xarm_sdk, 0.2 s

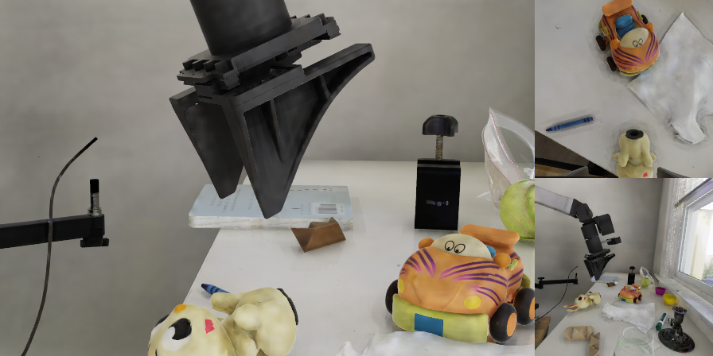R 335 -77 119, 36 4 -93, 21 -98 5, 73. Camera 234 -602 240, 21 95 -21, 98 -22 0
arm.set_servo_cartesian([335.1, -77.1, 119.2, 177.2, -21.3, 13.3])
arm.set_gripper_position(842)

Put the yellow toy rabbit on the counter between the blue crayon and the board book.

arm.set_servo_cartesian([323.6, -83.1, 97.9, 180.1, -14.4, 14.9])
